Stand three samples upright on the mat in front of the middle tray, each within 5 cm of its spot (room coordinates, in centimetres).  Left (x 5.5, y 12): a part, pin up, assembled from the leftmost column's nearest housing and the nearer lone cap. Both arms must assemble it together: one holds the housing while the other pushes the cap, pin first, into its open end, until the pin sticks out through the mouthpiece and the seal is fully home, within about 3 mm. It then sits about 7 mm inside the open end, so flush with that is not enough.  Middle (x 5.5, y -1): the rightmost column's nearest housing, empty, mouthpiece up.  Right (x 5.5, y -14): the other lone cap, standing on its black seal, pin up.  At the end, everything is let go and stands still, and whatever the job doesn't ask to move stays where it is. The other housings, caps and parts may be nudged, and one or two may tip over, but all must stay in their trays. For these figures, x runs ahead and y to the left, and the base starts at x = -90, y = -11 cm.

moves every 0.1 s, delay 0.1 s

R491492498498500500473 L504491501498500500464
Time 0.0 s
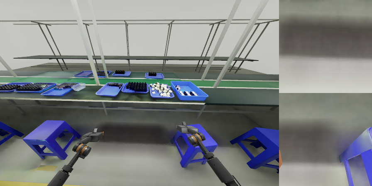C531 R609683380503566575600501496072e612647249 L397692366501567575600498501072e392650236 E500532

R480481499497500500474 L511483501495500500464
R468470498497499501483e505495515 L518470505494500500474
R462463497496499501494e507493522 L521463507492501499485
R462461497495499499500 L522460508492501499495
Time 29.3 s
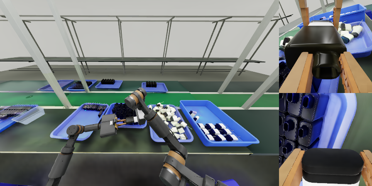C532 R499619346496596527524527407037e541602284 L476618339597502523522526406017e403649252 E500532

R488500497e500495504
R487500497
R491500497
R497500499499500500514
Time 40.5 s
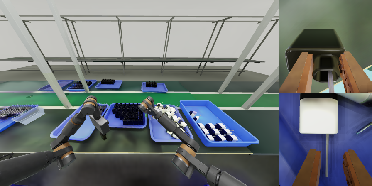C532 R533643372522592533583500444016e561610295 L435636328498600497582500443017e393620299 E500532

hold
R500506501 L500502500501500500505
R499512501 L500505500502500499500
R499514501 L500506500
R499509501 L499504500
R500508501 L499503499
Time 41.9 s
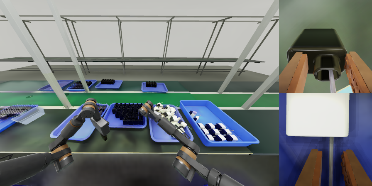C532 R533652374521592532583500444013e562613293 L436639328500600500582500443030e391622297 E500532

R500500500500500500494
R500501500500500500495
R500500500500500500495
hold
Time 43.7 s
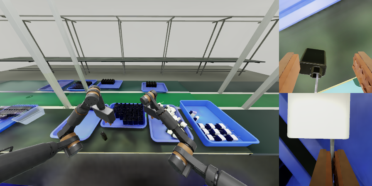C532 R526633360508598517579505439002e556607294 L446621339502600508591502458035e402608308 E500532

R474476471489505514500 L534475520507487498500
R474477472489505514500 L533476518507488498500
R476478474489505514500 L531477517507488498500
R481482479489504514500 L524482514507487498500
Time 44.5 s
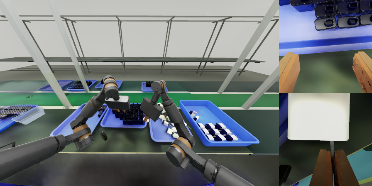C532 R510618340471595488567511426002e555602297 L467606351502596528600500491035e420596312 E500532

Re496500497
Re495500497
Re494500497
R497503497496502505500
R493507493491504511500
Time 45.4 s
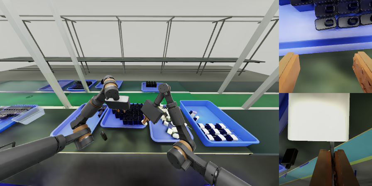C532 R507621337452584476559511420002e557607295 L467606351502596528600500491035e420596312 E500532

R494508492489504513500
R494508492489504513500e508517492
R494507492489505512500e508518491
R494508492489505512500
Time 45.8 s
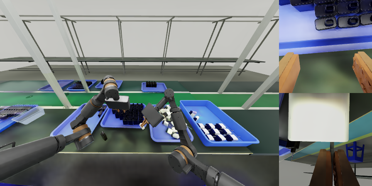C532 R503624333435569468551508414002e558614291 L467606351502596528600500491035e420596312 E500532

R493508492490505513500
R494508492490504512500
R494509493489504512500
R494508493489505513500
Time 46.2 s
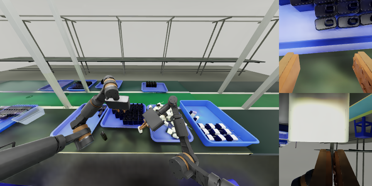C532 R500627330421549464544504410002e559621285 L467606351502596528600500491035e420596312 E500532

R495509493494503507500
R496510494e503508492
R495510493e503507493
R496511494
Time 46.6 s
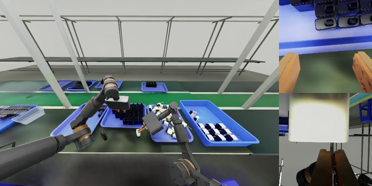C532 R498631327416539463540500408002e559625280 L467606351502596528600500491035e420596312 E500532

R495511494
R495510494
R496510494
R496511494
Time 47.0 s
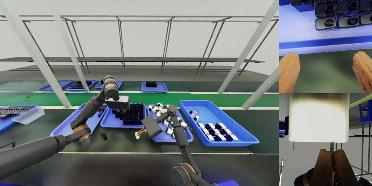C532 R496636325416539463540500408002e559627277 L467606351502596528600500491035e420596312 E500532

R497509497
R499507499
R500505500
R500504500
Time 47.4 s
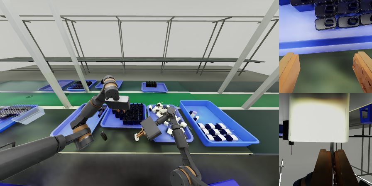C532 R495639324415539463540500408002e558628275 L467606351502596528600500491035e420596312 E500532

R500502500
hold
R501501500500500500525
R500501500500500500525
R500500500500500500516
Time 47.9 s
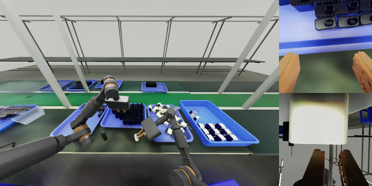C532 R495640324415539463540500408015e559628275 L467606351502596528600500491035e420596312 E500532

R500500500500500500505
hold
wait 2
R505496501
R510491503
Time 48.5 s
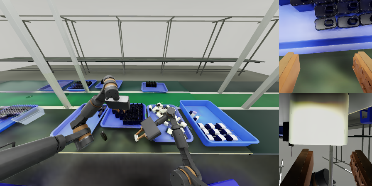C532 R495640324415539463540500408026e559629275 L467606351502596528600500491035e420596312 E500532

R523483504499506502500
R535475505498512505500
R540473503498514507500
R542473502499516507500
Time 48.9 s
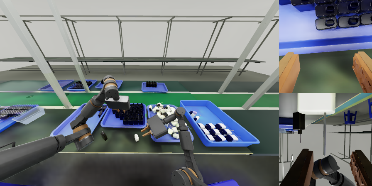C532 R507631326410534473529500404026e560631273 L467606351502596528600500491035e420596312 E500532

R534478501499514506500
R525483501499512505500
R512491501500506502500
R502498500
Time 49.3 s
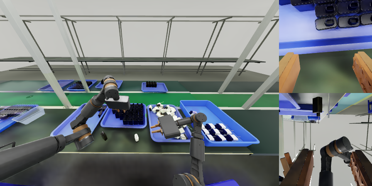C532 R520622326404526490511500401026e561634268 L467606351502596528600500491035e420596312 E500532

hold
hold
L505502502e503499500
L517509505499499500500e509498499
L531517509498498499500e516497497
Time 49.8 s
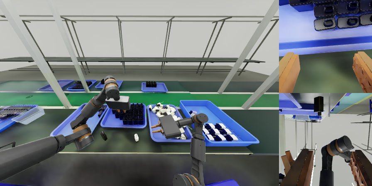C532 R521622326404526491509500400026e561634268 L469607352502596527600500491035e421596312 E500532

L541523511498498499500e523497495
L546528511498498500500e527496494
L546531511499498500500e528494493
L542530510500498500500e526494492
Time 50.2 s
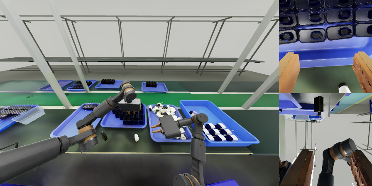C532 R521622326404526491509500400026e561634268 L487618358503597526600499494035e430594310 E500532

L535527507500498501500e524494493
L526521505e519494494
L515513503e511497496
L505505500e504499498
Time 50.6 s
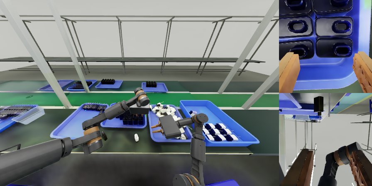C532 R521622326404526491509500400026e561634268 L501628361501597526600499497035e439592308 E500532

hold
hold
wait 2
L505503500
L510507500
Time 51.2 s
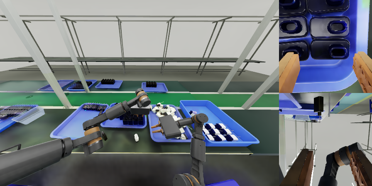C532 R521622326404526491509500400026e561634268 L502629361501597526600499497035e440592307 E500532

L508505500500501500500
L503508500e509509491
L501512500e508514490
L502515497
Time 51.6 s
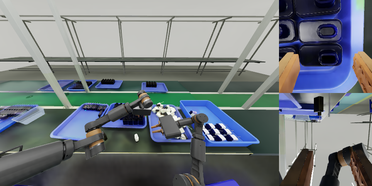C532 R521622326404526491509500400026e561634268 L504632362501596526600500496035e443594305 E500532

L500514499
L500512499
L500510499
L500506500e505507494
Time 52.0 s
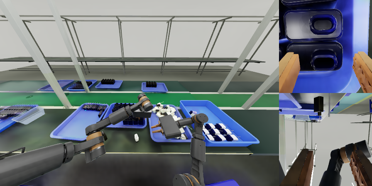C532 R521622326404526491509500400026e561634268 L505637361502597526600499495035e444597303 E500532

L499503500e506506493
L501501498500500500495
L501500499500500500495
L500501500500500500491
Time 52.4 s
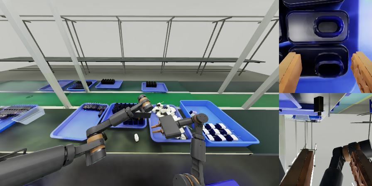C532 R521622326404526491509500400026e561634268 L504638362501596527600500496032e445599301 E500532

L500501500500500500491
L500500500500500500491
L500500500500500500491
L500500500500500500491
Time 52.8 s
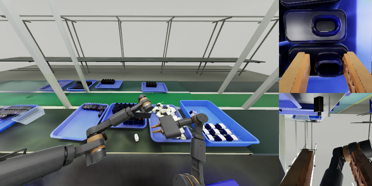C532 R521622326404526491509500400026e561634268 L505638361502596527600500495020e445599301 E500532

L500500500500500500491
L500500500500500500492
L500500500500500500495
L500500500500500500495
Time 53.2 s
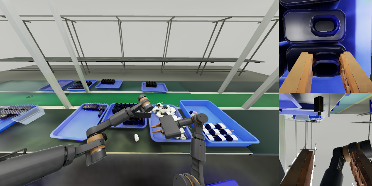C532 R521622326404526491509500400026e561634268 L505638361502596527600500495017e445599301 E500532

L500494500500500500505
L500487499
L500473498
L500461497
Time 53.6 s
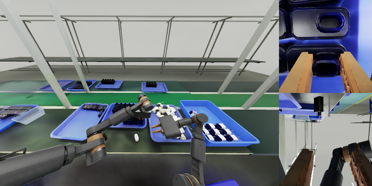C532 R521622326404526491509500400026e561634268 L504635361501597526600501496017e445597302 E500532

L500460484
L499463471
L501481482
L502496497
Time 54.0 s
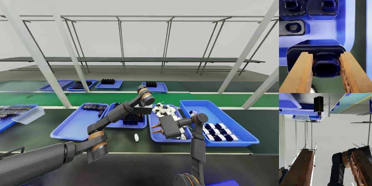C532 R521622326404526491509500400026e561634268 L504619353501596526600500496017e447593302 E500532

hold
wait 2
L498501499e498502500
L491504497500501500500e493509500
L483508494500503500500e487517500
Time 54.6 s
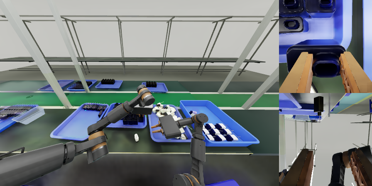C532 R521622326404526491509500400026e561634268 L503619352502596526600500495017e447595302 E500532

L477512489500504500500e481524499
L471515484499504500500e477530497
L466518480499505500500e474533494
L463519476500506500500e471535491
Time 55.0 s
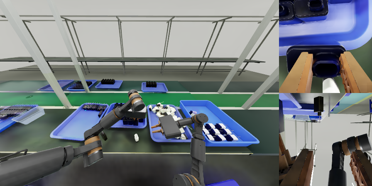C532 R521622326404526491509500400026e561634268 L492624347503596526599500489017e438605301 E500532

L462519473499506501500e470534489
L463519472499506501500e472531487
L466516472499506500500e473528486
L471514474498506500500e477523487
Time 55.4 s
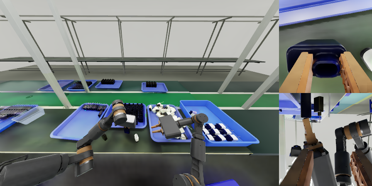C532 R521622326404526491510500400026e561634268 L476631335505597525598500480017e426619296 E500532

L477510481499505501500e483517490
L486506488e490510494
L496503495e496504498
hold
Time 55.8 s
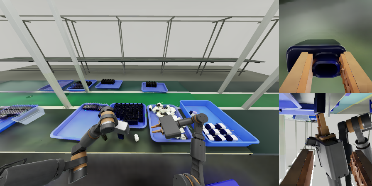C532 R521622326404526491510500400026e561634268 L468635328505597523597501474017e420625293 E500532

hold
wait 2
L500505500
L500511500
L499510500
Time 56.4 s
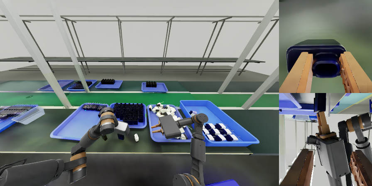C532 R521622326404526491510500400026e561634268 L468636327505597523597501474017e419626292 E500532

L499506500e505507491
L500504500e508507490
L501504499
L500502500
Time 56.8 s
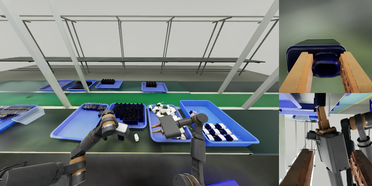C532 R521622326404526491510500400026e561634268 L468639328505597524597501474017e420629289 E500532

hold
L500500499500500500519
L500500499500500500519
L500501500500500500511
